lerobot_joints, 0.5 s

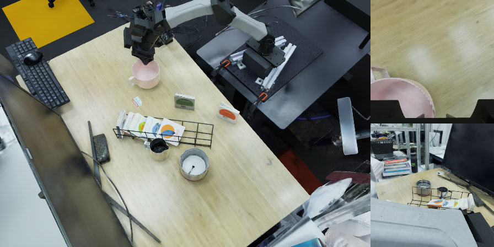R joints -36 143 124 -41 0 0, 455 -330 72, 40 -29 -87, -58 -81 1, 33. Camera 942 470 1245, -30 -33 -89, -74 67 0
{"j1.pos": -35.9, "j2.pos": 143.0, "j3.pos": 123.5, "j4.pos": -41.2, "j5.pos": 0.1, "j6.pos": -0.5, "grip.pos": 45}

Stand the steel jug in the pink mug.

{"j1.pos": -35.9, "j2.pos": 143.3, "j3.pos": 124.1, "j4.pos": -41.2, "j5.pos": 0.0, "j6.pos": -0.3, "grip.pos": 45}
